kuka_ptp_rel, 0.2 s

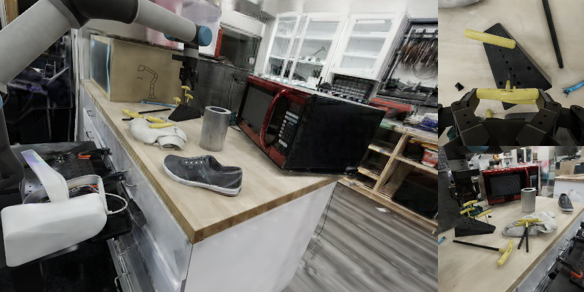R joints -164 -46 50 -95 -91 -168, 726 336 158, 3 -2 -100, -7 100 -2, 76. Camera 136 -660 325, 62 69 -37, 78 -60 19

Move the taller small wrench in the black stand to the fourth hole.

PTP_REL {A1 -0.02, A2 -0.01, A3 0.02, A4 0.00, A5 0.05, A6 0.02}
GRIP(35.6)
